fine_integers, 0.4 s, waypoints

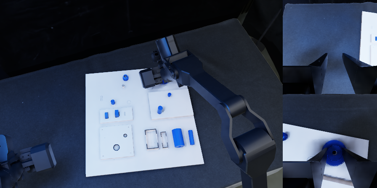R 550 -199 36, 49 0 -87, 0 -100 0, 29. L 362 267 157, 56 0 -83, 0 -100 0, 32. Camera 150 11 771, 42 -14 -90, -30 -95 0
55005,-19876,3611,30386,-39,7928,2853,36195,26707,15705,30017,-42,9266,3180

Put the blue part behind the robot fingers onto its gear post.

55054,-14042,6318,30599,1559,8009,2197,36213,26707,15689,30017,-50,9270,3170
